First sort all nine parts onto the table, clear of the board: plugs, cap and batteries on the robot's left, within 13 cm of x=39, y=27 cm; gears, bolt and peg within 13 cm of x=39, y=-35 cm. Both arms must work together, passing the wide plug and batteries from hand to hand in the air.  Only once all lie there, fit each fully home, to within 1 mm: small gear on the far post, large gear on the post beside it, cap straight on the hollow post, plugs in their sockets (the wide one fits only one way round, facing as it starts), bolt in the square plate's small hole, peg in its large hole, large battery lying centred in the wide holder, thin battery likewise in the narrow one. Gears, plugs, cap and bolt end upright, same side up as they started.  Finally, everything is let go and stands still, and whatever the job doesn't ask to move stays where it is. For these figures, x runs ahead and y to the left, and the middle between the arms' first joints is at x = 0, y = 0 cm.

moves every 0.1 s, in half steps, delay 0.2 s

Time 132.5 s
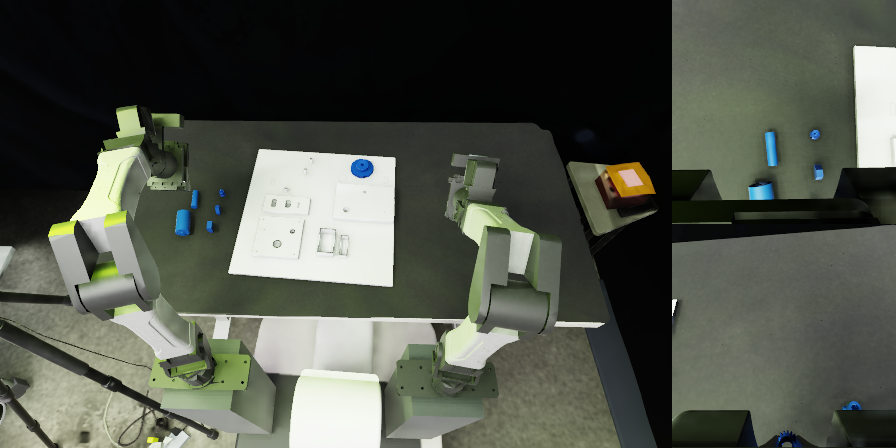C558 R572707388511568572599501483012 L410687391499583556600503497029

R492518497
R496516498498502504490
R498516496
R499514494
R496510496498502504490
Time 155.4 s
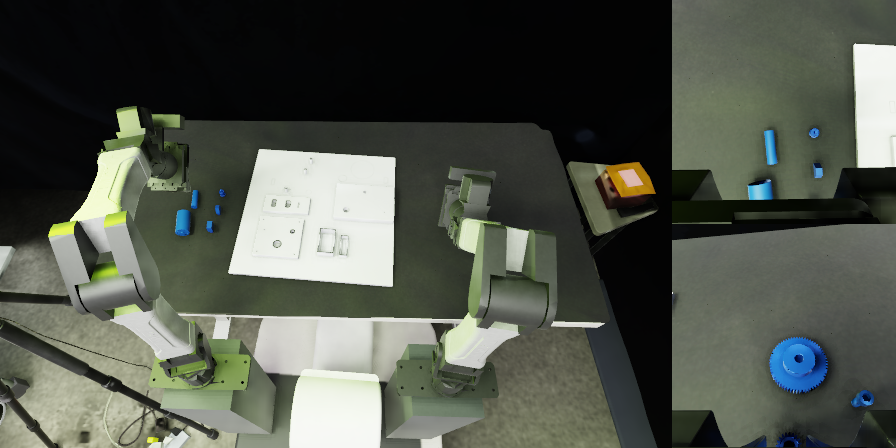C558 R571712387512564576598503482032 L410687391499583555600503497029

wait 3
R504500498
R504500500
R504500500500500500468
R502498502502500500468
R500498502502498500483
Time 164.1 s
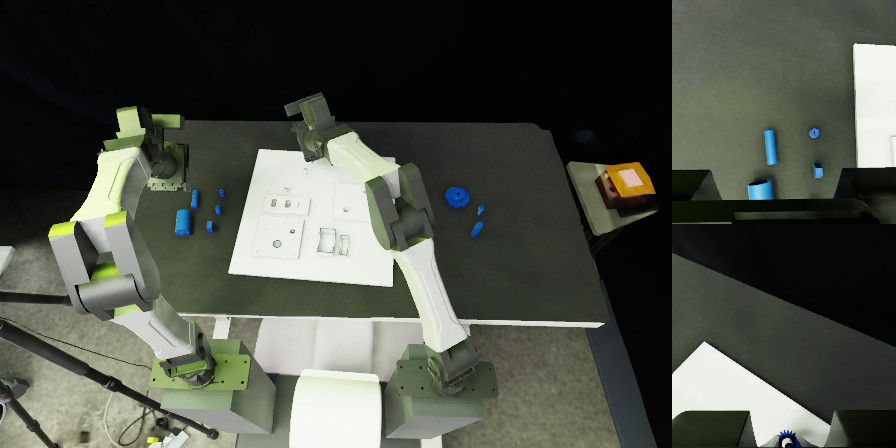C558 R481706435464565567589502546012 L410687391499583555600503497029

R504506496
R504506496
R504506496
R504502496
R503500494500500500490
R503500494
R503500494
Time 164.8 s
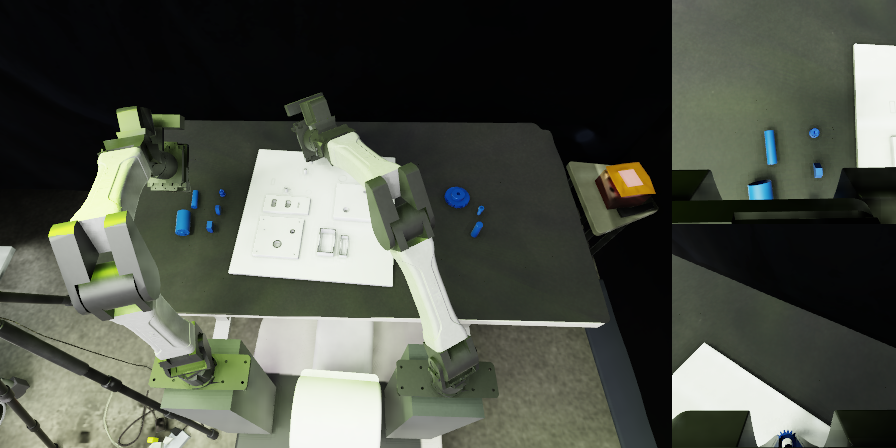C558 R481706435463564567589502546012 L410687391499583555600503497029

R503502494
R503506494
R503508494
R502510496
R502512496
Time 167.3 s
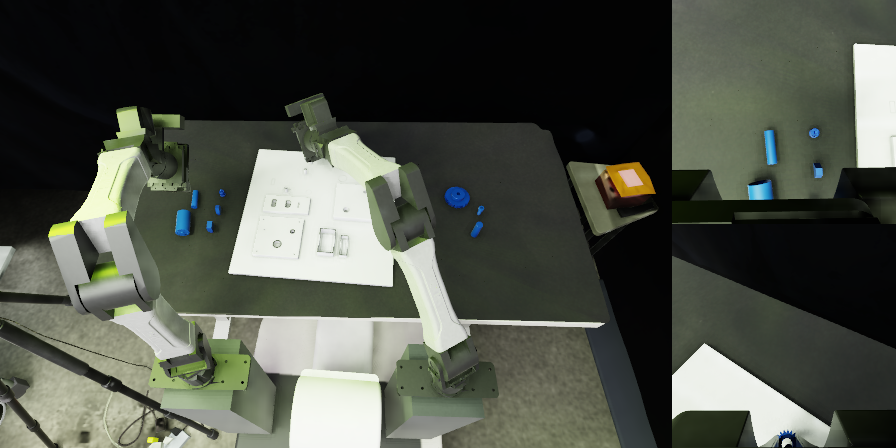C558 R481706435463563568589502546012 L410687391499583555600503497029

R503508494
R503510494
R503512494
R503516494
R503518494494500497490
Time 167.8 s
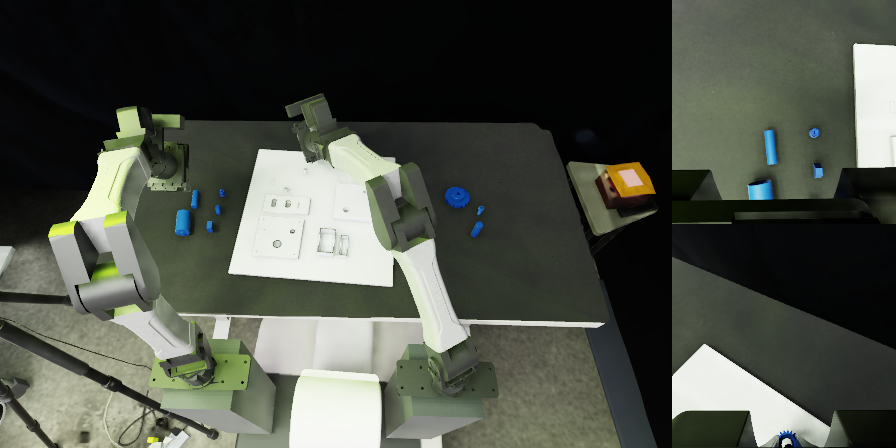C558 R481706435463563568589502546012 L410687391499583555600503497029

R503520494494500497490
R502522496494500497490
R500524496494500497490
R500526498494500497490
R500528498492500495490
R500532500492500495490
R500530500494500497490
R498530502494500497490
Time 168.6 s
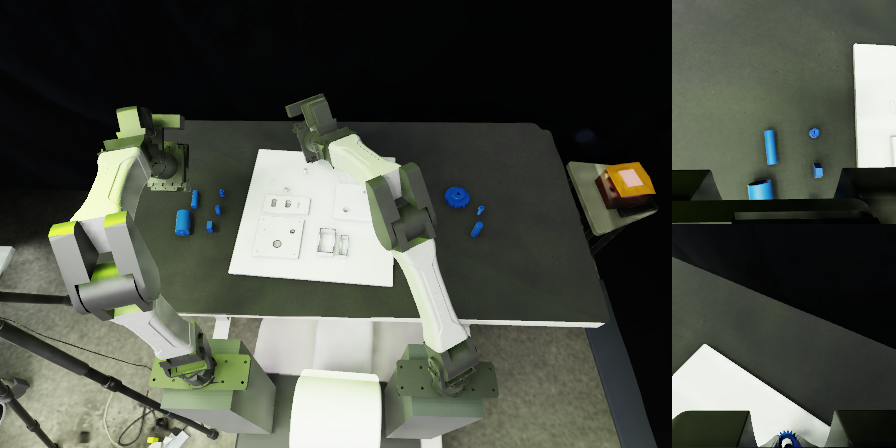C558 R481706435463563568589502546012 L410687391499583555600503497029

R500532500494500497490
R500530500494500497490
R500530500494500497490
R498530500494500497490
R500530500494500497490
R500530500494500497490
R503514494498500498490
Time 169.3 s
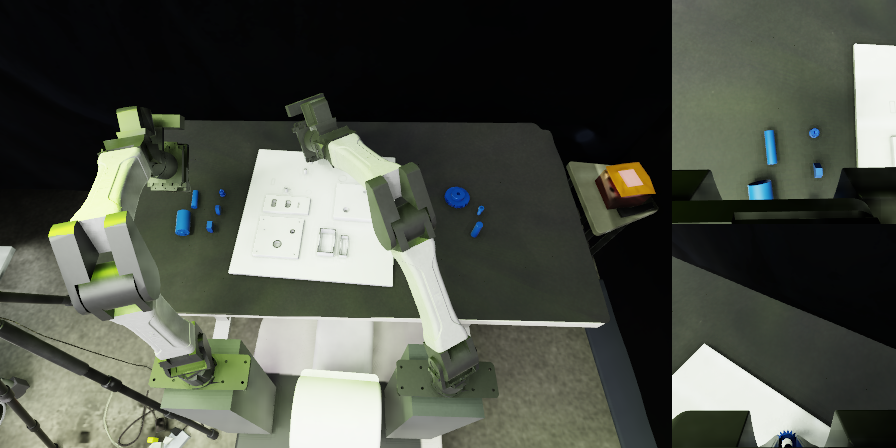C558 R481706435463563568589502546012 L410687391499583555600503497029

R505500490500500500490
R505502490
R505502490
R505506490
R505508490
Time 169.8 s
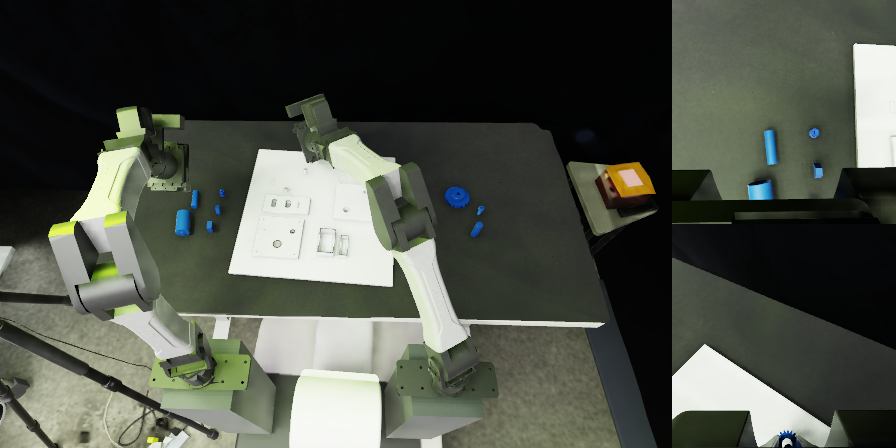C558 R481706435463563569589502546012 L410687391499583555600503497029

R505512490
R505514492
R505518492494500497490
R505520492494500497490
R503522494494500497490
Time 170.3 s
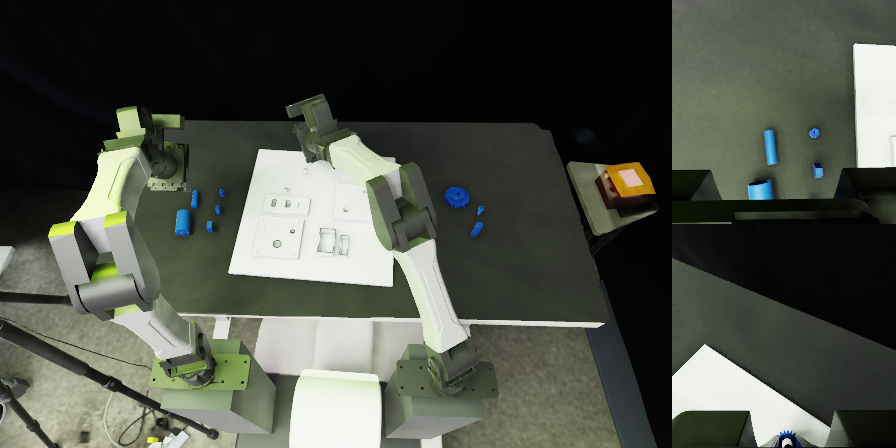C558 R481706435462562569589503546012 L410687391499583555600503497029

R503526494494500495490
R502528496492500495490
R500532498492500495490
R500530498492500495490
R500530496494500497490
R500530496494500497490
R500532496494500497490
R502530496494500497490
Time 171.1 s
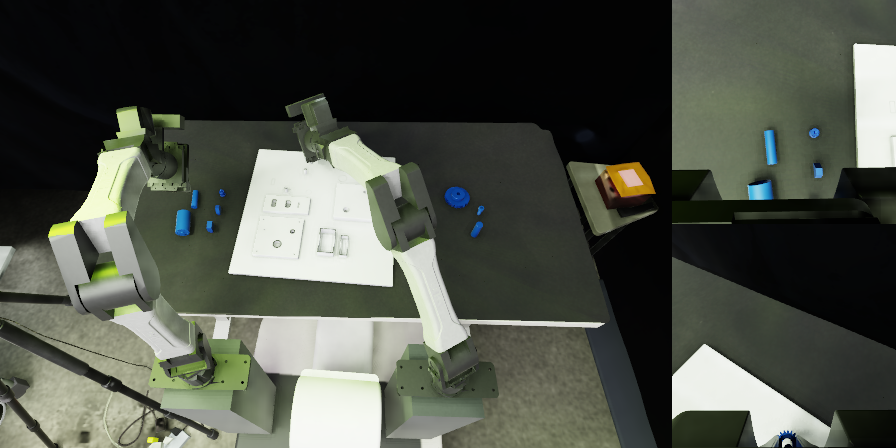C558 R481706435463563568589503546012 L410687391499583555600503497029

R502530496494500497490
R502530496494500497490
R500530496494500497490
R502524496
R502518496498500498490
R504516496
R507516495
R507516493
R507516493
R507516493
R507518493
R507518493
R507518493
R507518493
R507518493
R507518493
R507518493
R507518493
R507518491
R505506494498500500490
R500496498502500500490
R502492498
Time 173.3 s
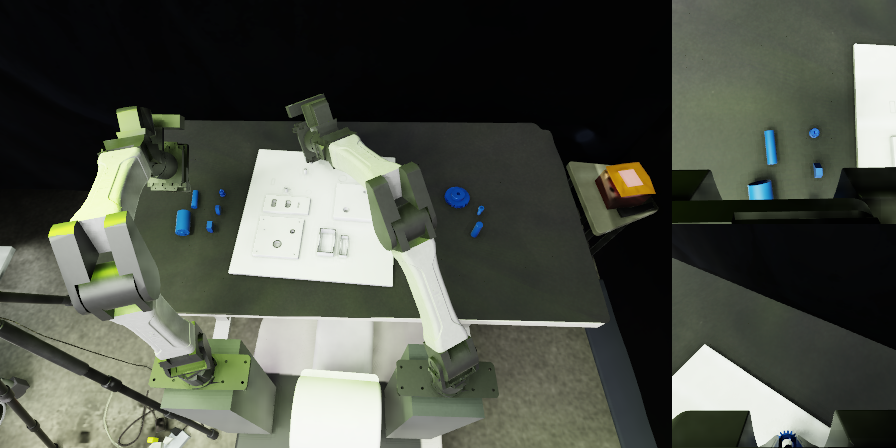C558 R481706435463562569589503546012 L410687391499583555600503497029

R502488496
R499486494
R497486492498502498490
R497488492
R495486491
R495486493
R495484493
R490480497
R490480497
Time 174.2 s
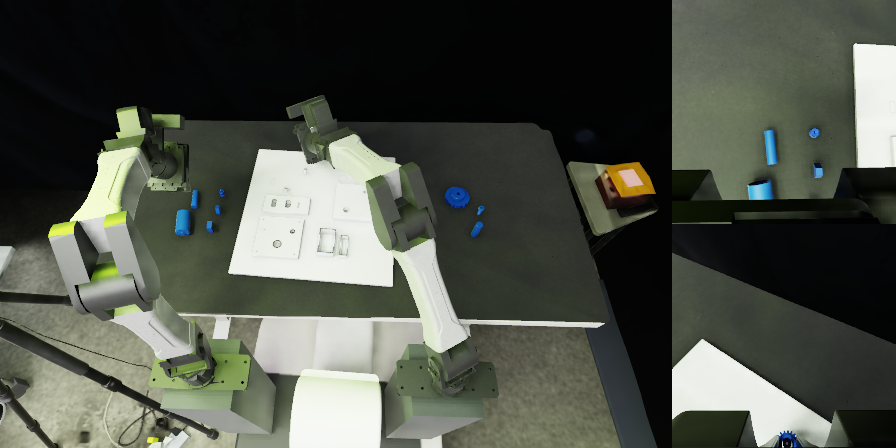C558 R481707434464564568589502546012 L410687391499583555600503497029

R492480499
R494480499
R498480502
R498480502
R498480502
R498480502
R496490504
R496498504502500500490
R496506504500500500490
R494506503
R494508503
R494512503498500498490
R494514503
R493516505
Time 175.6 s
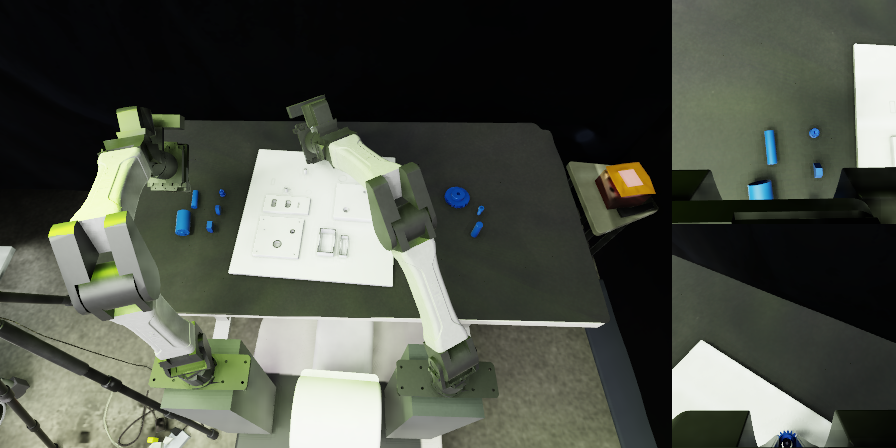C558 R481707434464565567589503545012 L410687391499583555600503497029

R493520505
R493524507
R493524507498498498490
R491526509
R491520509
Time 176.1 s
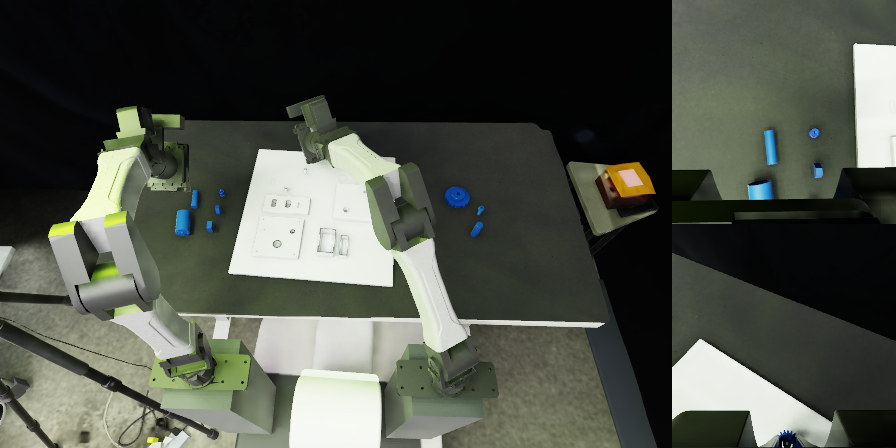C558 R481708434465566567590503544012 L410687391499583555600503497029

R493514507
R493508507
R493508507
R493508507
R493508507
R493506507
R493502507
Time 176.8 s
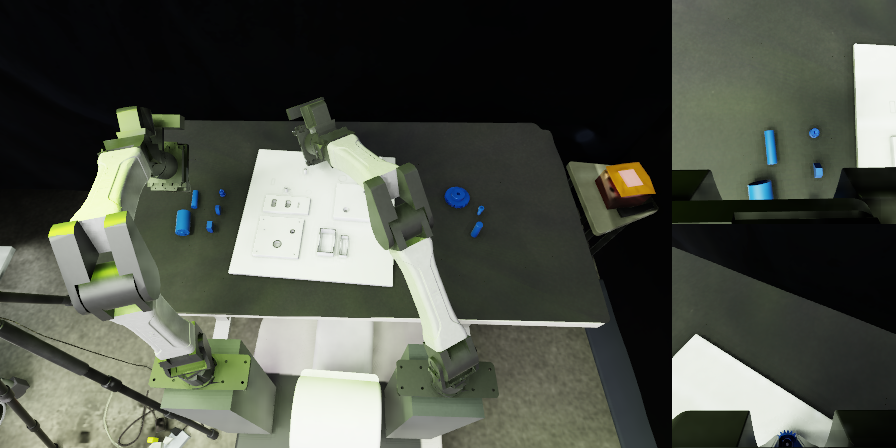C558 R481711434465567566590503544012 L410687391499583555600503497029

R493502505
R496502504
R496502504
R496502504502498500517
R496502504502498500517
R496502504502498500516
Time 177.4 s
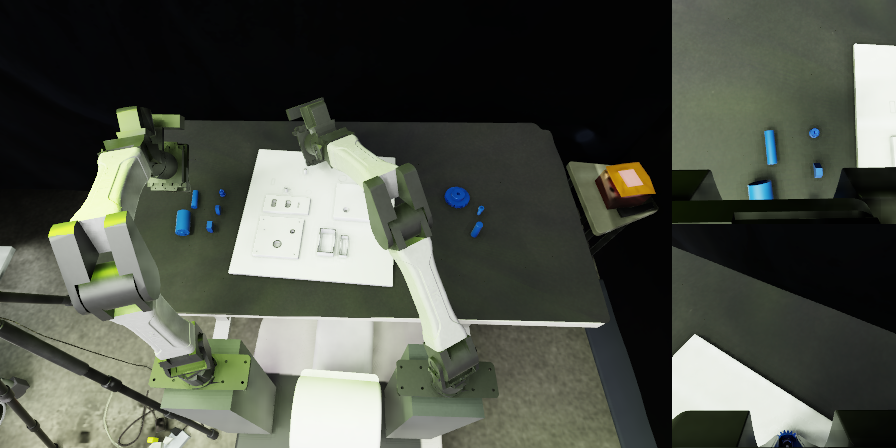C558 R481711435465567566590503544013 L410687391499583555600503497029

R498496500
R496482500
R496480502
R496480502
R498468500506500505518
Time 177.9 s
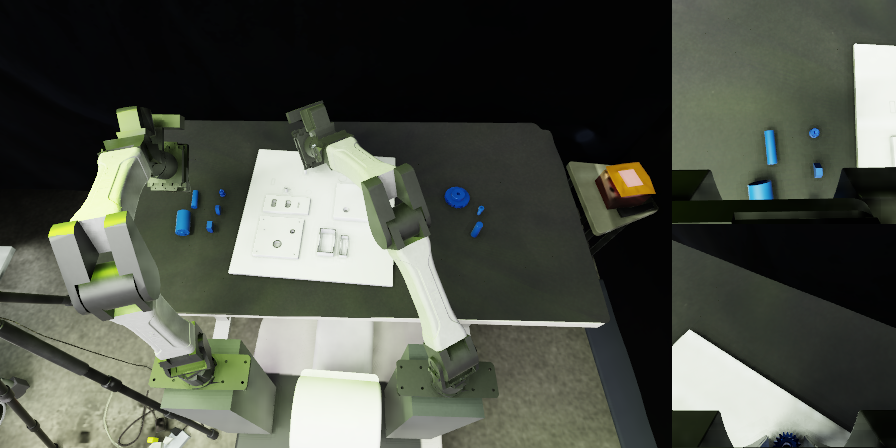C558 R481714435465567565589502545028 L410687391499583555600503497029

R502456498510502505518
R504448496511502507507
R507442489511502507500
R505432490513502507500
R505428490513502507500
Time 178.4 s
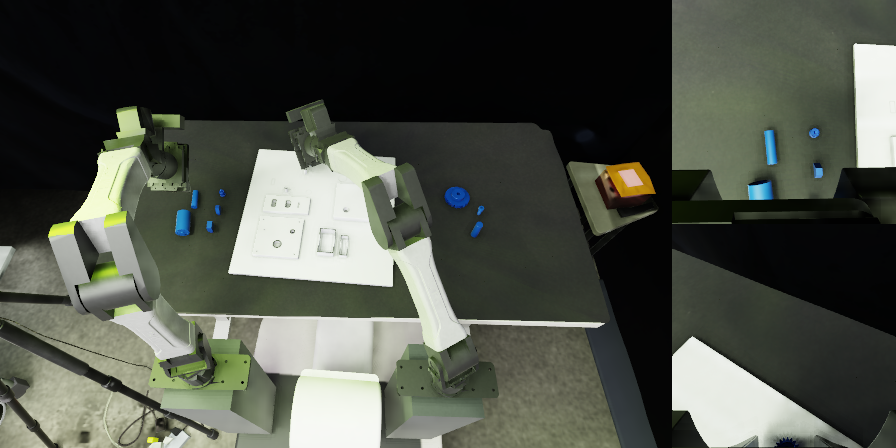C558 R481711436464563568589502545045 L410687391499583555600503497029

R532430485509508507500
R558438479504514504500
R583454473500518502500
R597464473500522502500
R611474474498526502500
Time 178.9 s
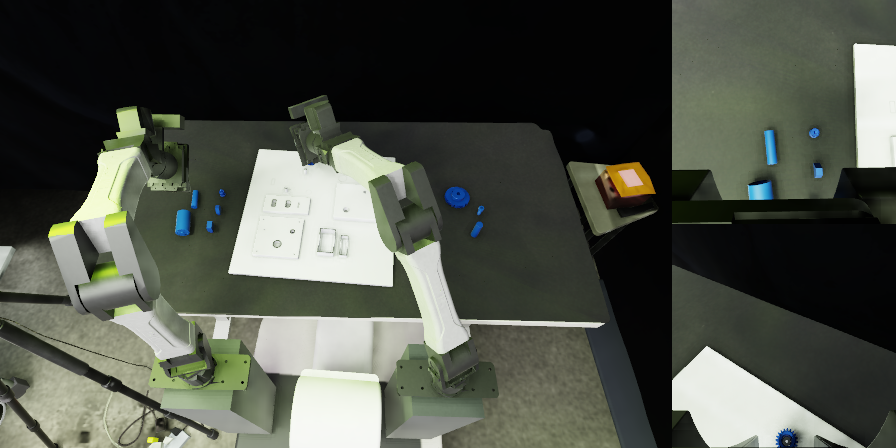C558 R483703432463559571590502544045 L410687391499583555600503497029

R615480474498528502500
R609482472498526502500
R605482467500526504500
R581482475500522504500
R583482475500522504500
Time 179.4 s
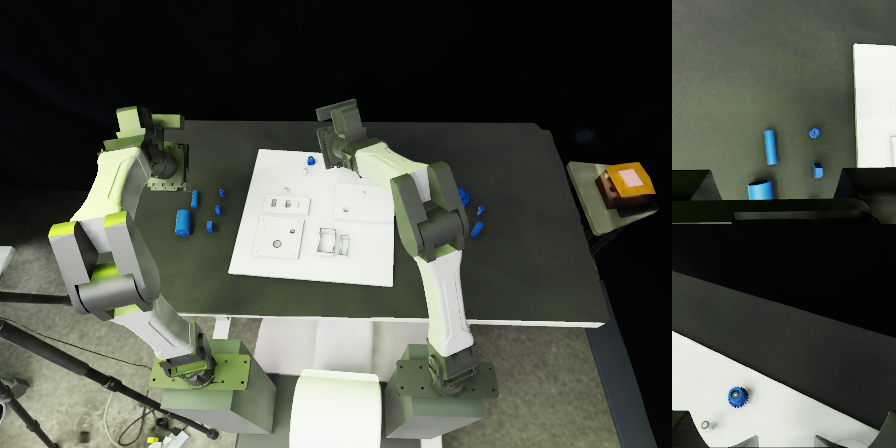C558 R502703427472561574594502533045 L410687391499583555600503497029

R587484472500522502500
R600488465498524502500
R585484474500520502500
R585484474500522502500
R587486470500522504500
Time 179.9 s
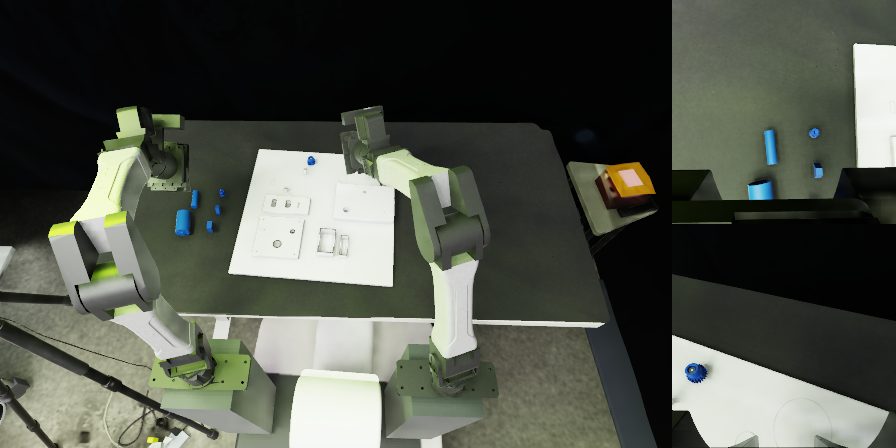C558 R517703423480562576597502523045 L410687391499583555600503497029

R598490463500524504500
R581488471500520502500
R579490469500520502500
R581492465500520502500
R592494458498522502500
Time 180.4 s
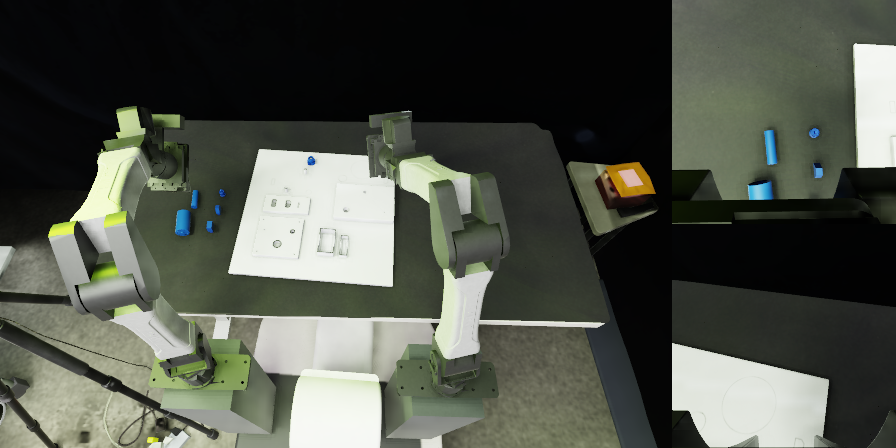C558 R531703419488563577599503513045 L410687391499583555600503497029

R581492467500520502500
R579490467500518502500
R580494463500518502500
R590496458500520502500
R576494465500516502500
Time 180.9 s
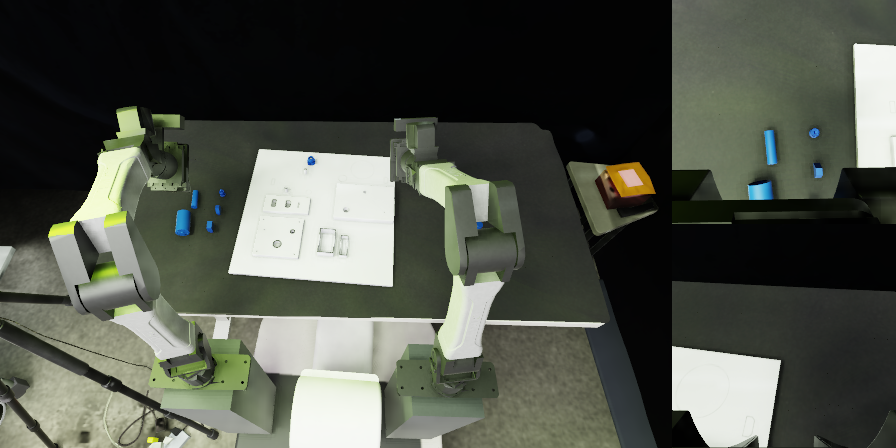C558 R545703414496564577600503503045 L410687391499583555600503497029

R574494465500516502500
R574494463498514502500
R582496457498516502500
R570498462498514500500
R560500461498510500500
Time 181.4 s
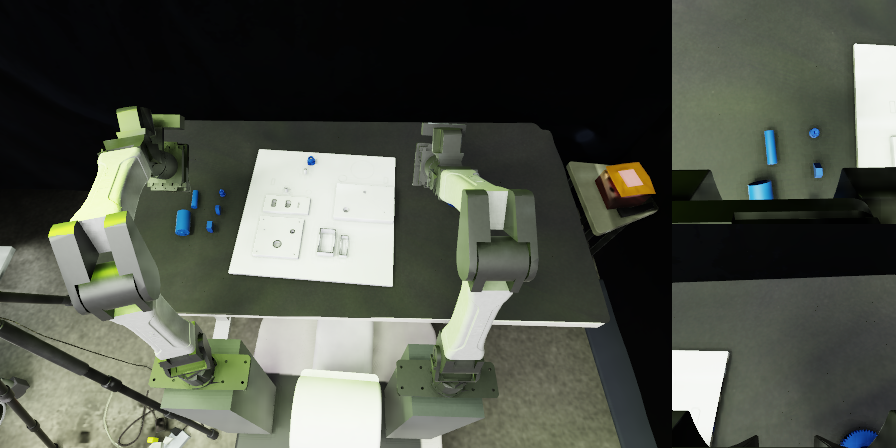C558 R561703410506564576599503490045 L410687391499583555600503497029

R550502462498508502500
R547502464498508502500
R545500468500508502500
R535498471500506502500
R524496474
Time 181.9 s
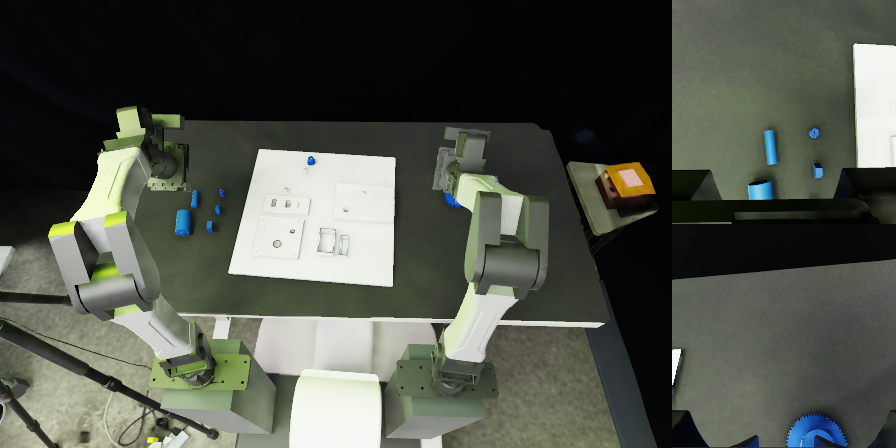C558 R572704406512566575599502483045 L410687391499583555600503497029

R520498478500504502500
R518502480
R518506480
R518510480500504502500
R520516478
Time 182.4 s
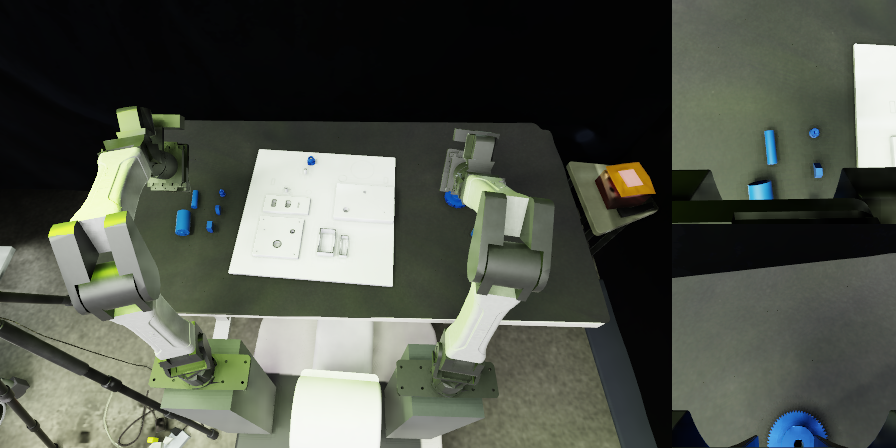C558 R575704406513565575598502481045 L410687391499583555600503497029

R516516477
R512516479
R506516478
R504516478
R504516478
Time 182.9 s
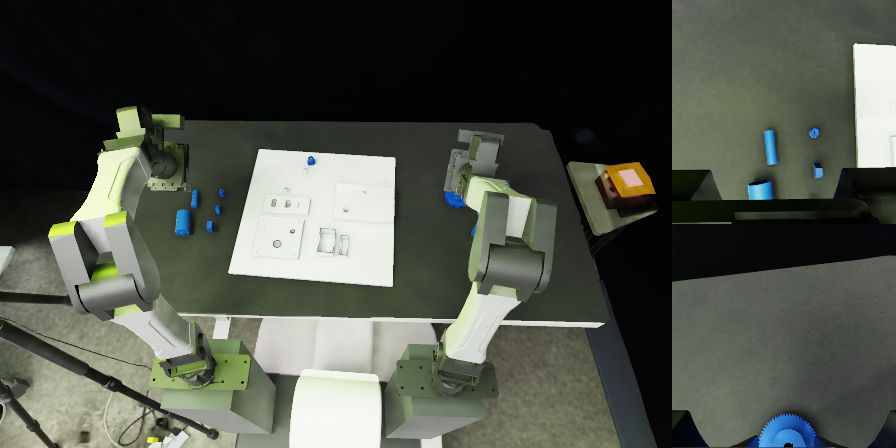C558 R577704406514564575598502480045 L410687391499583555600503497029

R504516478
R505510484
R503500492
R500496496
R500494498
R500492500
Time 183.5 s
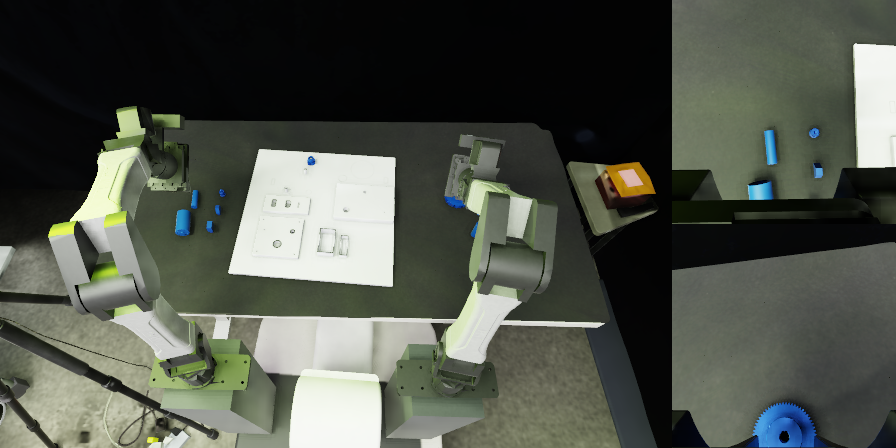C558 R578707403513567573598503480045 L410687391499583555600503497029

R502490502
R502492502
R500496502
hold
hold
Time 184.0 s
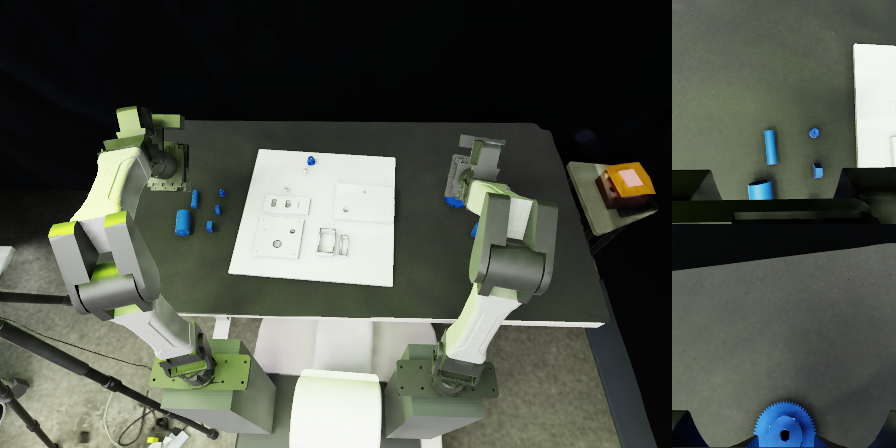C558 R578707403513566574598503480045 L410687391499583555600503497029

R503500510500502500506
R506502519500500500506
R506508523498500500500
R506514525496500500500
R502524520492500501500
R497536512490500501500
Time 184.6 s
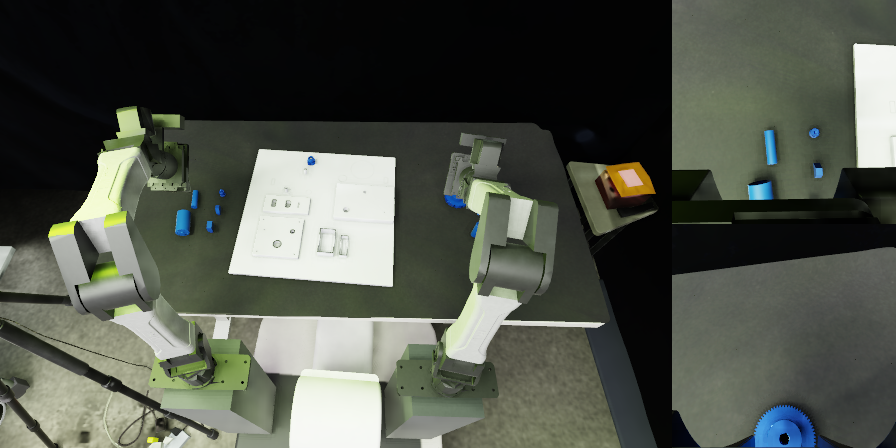C558 R578705405513565575598503480051 L410687391499583555600503497029

R495534508490500501500
R497534508490500501500
R499534508490500501500
R499530508490500501500
R499530508490500501500
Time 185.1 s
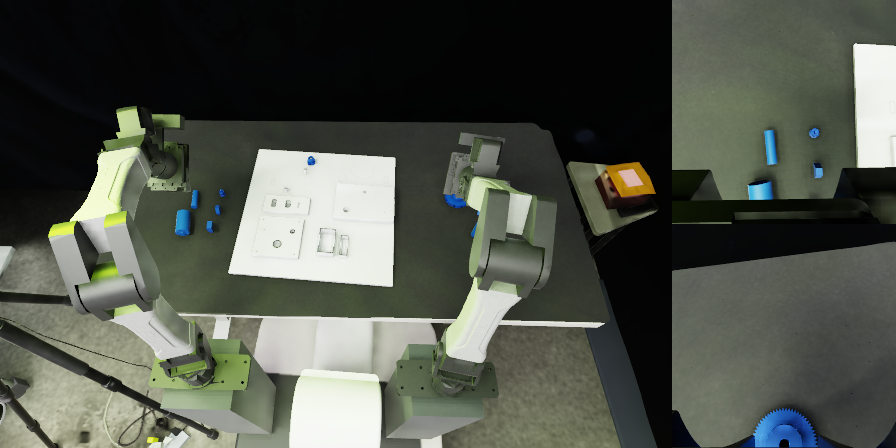C558 R578708405513567573598503480051 L410687391499583555600503497029

R499528508492500501500
R499524510494500501500
R497522510494500501500
R497520510
R497520510
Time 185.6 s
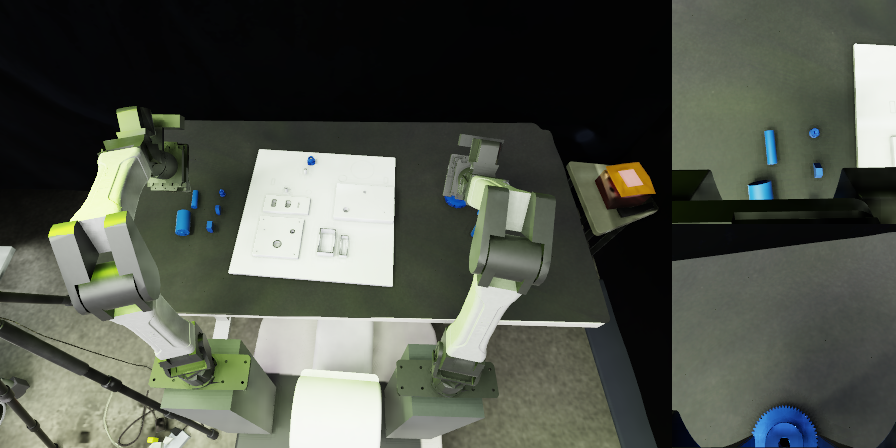C558 R578710405513569571598503480051 L410687391499583555600503497029

R497520510
R499520510
R500518504
R500510502
hold
hold
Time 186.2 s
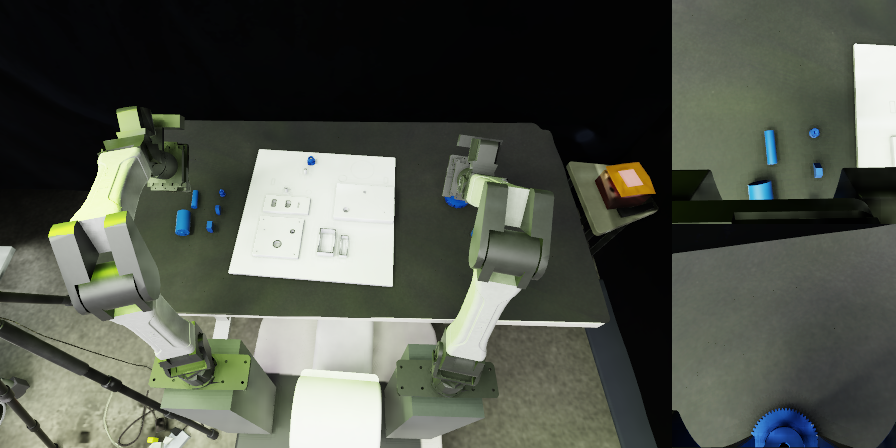C558 R578712405512571569598503480051 L410687391499583555600503497029

hold
hold
hold
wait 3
R500500500500500500460
R498500500500500500460
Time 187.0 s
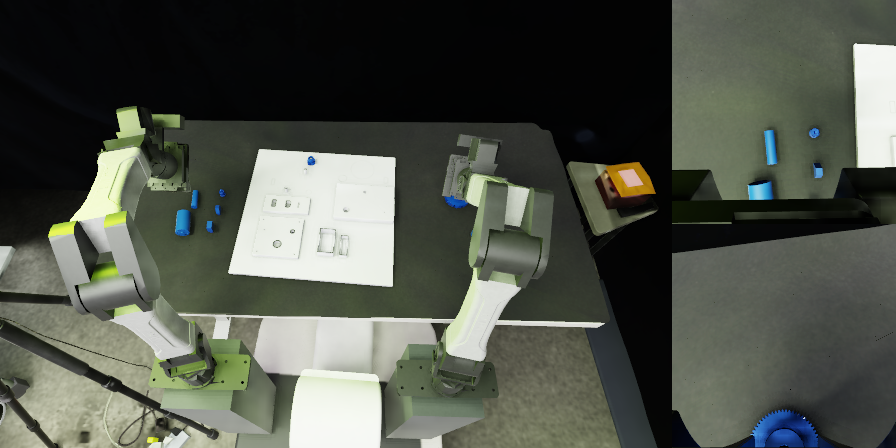C558 R578712406512571570598503480051 L410687391499583555600503497029

R500500500500500500464
R500500500500500500472
R500500500500500500472
R500500500500500500472
R500474500500498500490
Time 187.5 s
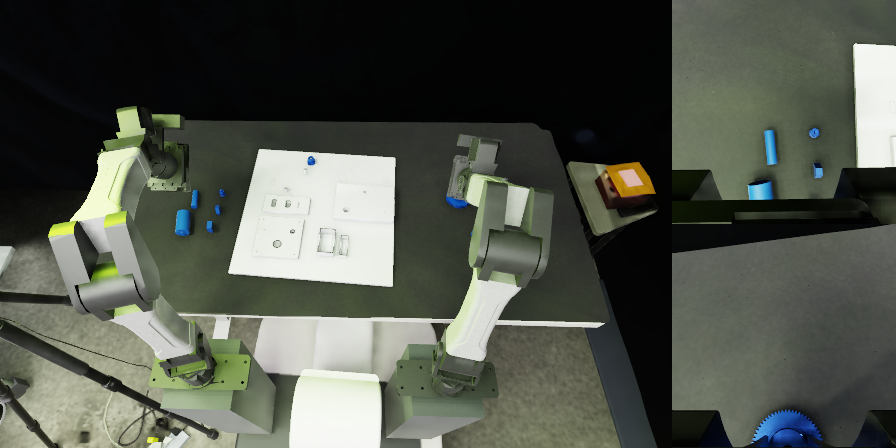C558 R578712406512571570598503480029 L410687391499583555600503497029

R500446500500496500490
R469418509504486498490
R440390523510478499490
R417392533514474497490
R402410539518474498490
R403438531514476497490
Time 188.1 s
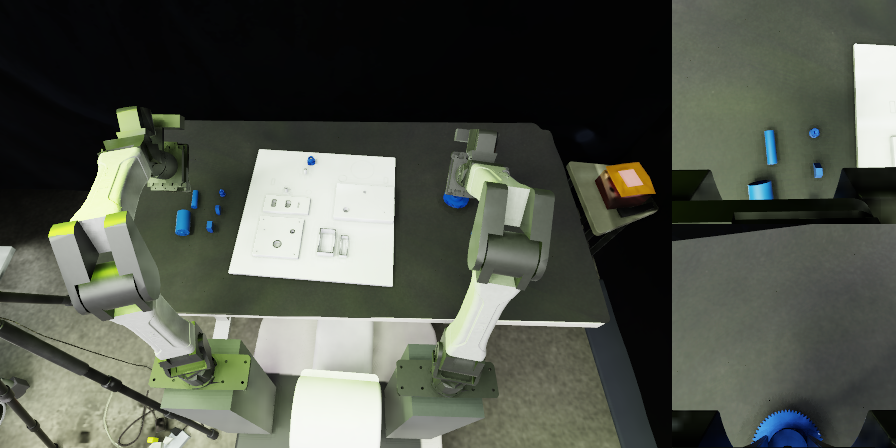C558 R572705406507575565599503485029 L410687391499583555600503497029

R434462514508484499490
R438466514508488499490
R432468518508488499490
R416472522506484499490
R434478518506488501490
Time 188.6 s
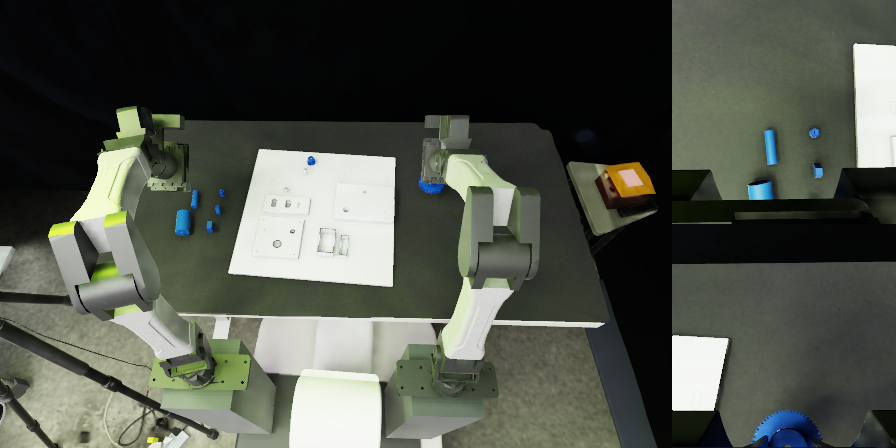C558 R556700410499573568600503499029 L410687391499583555600503497029

R438488516504490500490
R434498514500490500490
R418498519500488500490
R434494514502490500490
R436494514502492500490
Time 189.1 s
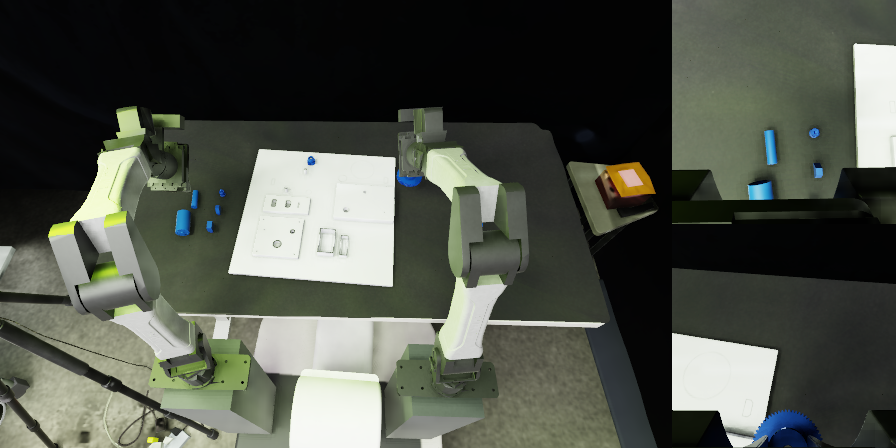C558 R541698413491572569599503510029 L410687391499583555600503497029

R434494516502492498490
R420494521502488498490
R435496512500490500490
R437496512500490500490
R434496516502490500490
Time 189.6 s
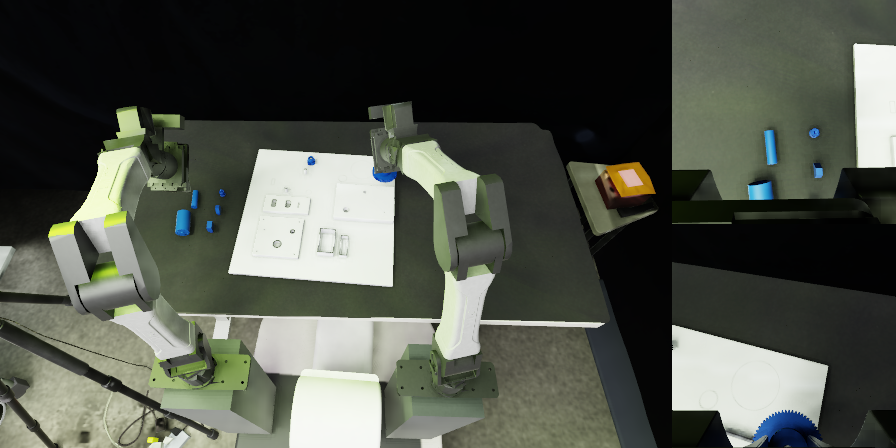C558 R525698416484572567598503520029 L410687391499583555600503497029

R418496519502488500490
R435498510502490500490
R433496512502490500490
R432496516500490500490
R418494521502488500490
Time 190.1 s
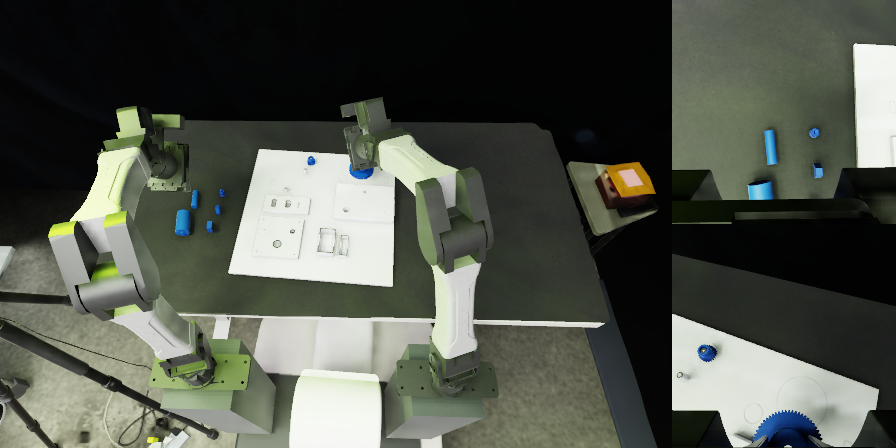C558 R513698418479572566596503528029 L410687391499583555600503497029

R435496512502490500490
R433498510502490500490
R431498512500488500490
R418498519500486500490
R433498510500488500490
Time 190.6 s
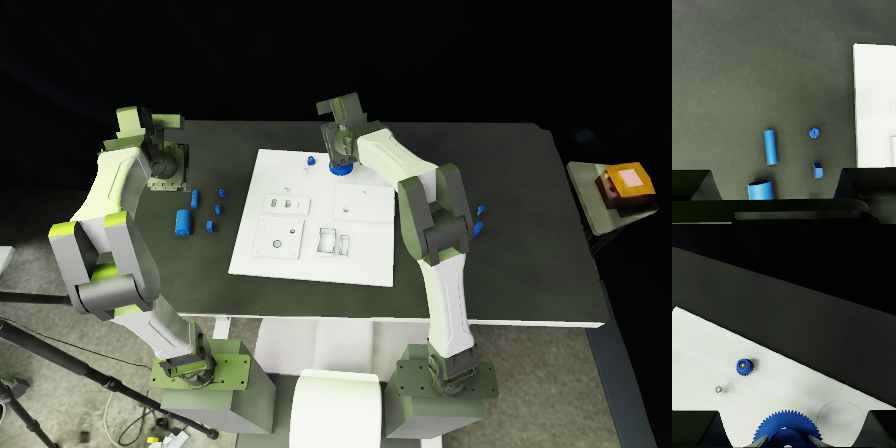C558 R499697422473572564593503536029 L410687391499583555600503497029

R433502508502488500490
R439502508502488500490
R439504512502488500490
R443508507500488500490
R453512504500490500490
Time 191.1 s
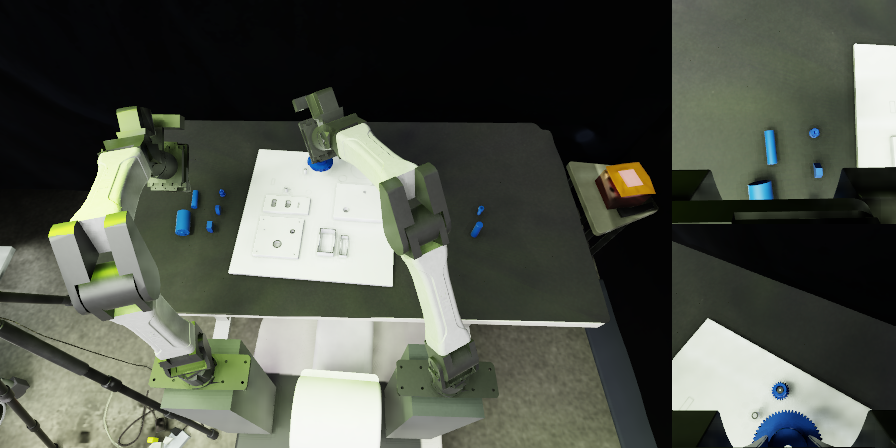C558 R486698425469572561591503542029 L410687391499583555600503497029

R464516503500490498490
R472518501500492498490
R476518500500492498490
R478516498502492500490
R478512500502492500490
